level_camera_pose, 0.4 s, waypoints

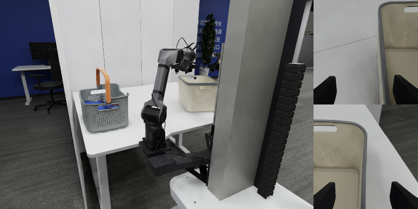R 431 198 1359, -8 56 82, 99 -2 10, 60. L 169 191 1260, -10 57 82, 99 0 12, 61. Camera 474, 0 32 95, 100 0 0
R608550590492556582599498510060 L542548565490557582599500512061

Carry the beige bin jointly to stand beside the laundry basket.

R608550590492556582599498511060 L549551568489557582599502511060
